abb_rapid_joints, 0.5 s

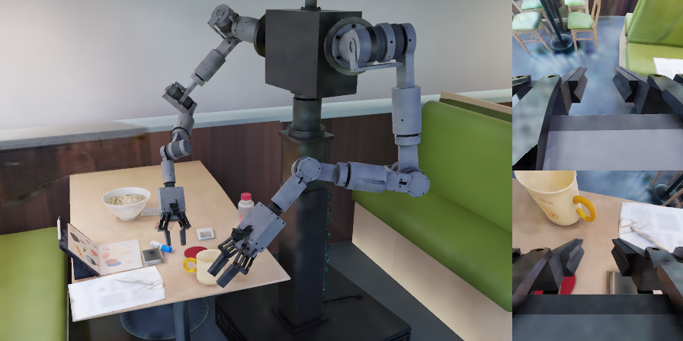R joints 128 -73 -148 -64 -112 -36 134, 518 -115 91, 15 59 -79, 99 -9 12, 42. L joints 93 92 -82 -105 16 56 -31, 601 442 287, 73 -3 -68, -1 -100 2, 39. Torso joints 171. Base. Camera 1016 1381 934, -46 -82 -34, -87 48 0
T_ROB_R: MoveAbsJ [127.6,-72.5,-148.4,-64.3,-112.3,-36.4,134.1], vmax, fine, tool0;
T_ROB_R: g_MoveTo 41.6;
T_ROB_L: MoveAbsJ [92.7,91.8,-82.2,-105.0,15.9,56.5,-31.4], vmax, fine, tool0;
T_ROB_L: g_MoveTo 39.4;
Set_torso [171.3];
Set_base [0.0,0.0,0.0];

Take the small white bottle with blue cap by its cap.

T_ROB_R: MoveAbsJ [137.2,-73.6,-152.6,-60.3,-119.8,-62.7,121.4], vmax, fine, tool0;
T_ROB_R: g_MoveTo 42.7;
T_ROB_L: g_MoveTo 41.0;
Set_base [0.1,0.0,0.0];
